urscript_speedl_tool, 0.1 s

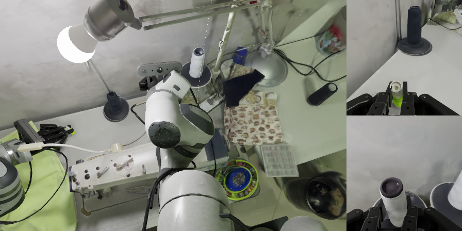R -45 646 418, -7 57 82, 100 0 8, 34. L -430 845 283, 60 53 59, 70 0 -71, 18. Camera 831, 0 93 38, 100 0 0

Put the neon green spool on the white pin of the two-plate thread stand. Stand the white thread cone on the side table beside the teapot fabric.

speedl(in_tool([0.116, 0.001, -0.088, 0.00, 0.00, 0.00]), a=5) # right
rq_move(255) # right
speedl(in_tool([0.017, 0.005, -0.045, 0.00, 0.00, 0.00]), a=5) # left
rq_move(254) # left
